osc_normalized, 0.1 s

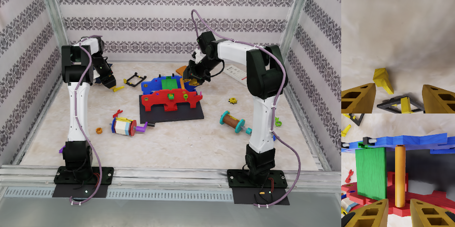R 379 -67 144, 25 52 -82, 11 -85 -51, 21. L 502 295 36, 16 -24 -96, 90 44 4, 46. Camera -534 -14 820, 73 2 -69, 2 -100 0

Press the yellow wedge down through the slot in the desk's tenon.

[0.000, 0.000, 0.000, 0.000, 0.000, 0.000, 0.58, -0.019, 0.001, -0.021, -0.002, 0.021, -0.009, 0.02]
